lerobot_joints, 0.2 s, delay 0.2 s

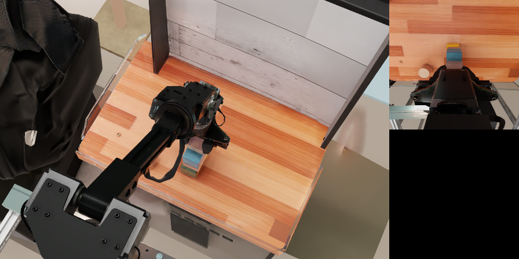R joints 1 1 37 1 52 -2, 253 -10 98, 1 0 -100, 0 -100 0, 29. Camera -17 -130 887, 33 16 -93, 42 -91 0
{"j1.pos": 0.6, "j2.pos": 0.6, "j3.pos": 36.9, "j4.pos": 1.5, "j5.pos": 52.2, "j6.pos": -1.5, "grip.pos": 52}

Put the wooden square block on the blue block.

{"j1.pos": 0.2, "j2.pos": 1.7, "j3.pos": 37.4, "j4.pos": 2.1, "j5.pos": 51.0, "j6.pos": -2.2, "grip.pos": 30}
